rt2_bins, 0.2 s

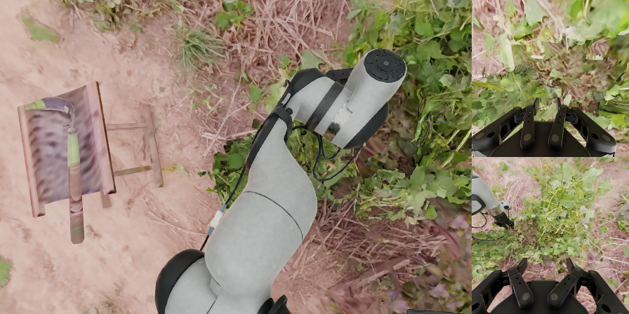R 348 -357 520, 47 -3 -88, 1 -100 4, 90. L 596 -22 159, -18 2 -98, 9 -100 -3, 45. Camera 506 139 1033, 0 16 -99, 0 -99 -16

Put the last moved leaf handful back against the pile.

0 128 128 128 128 128 128 0 111 119 142 129 120 142 129
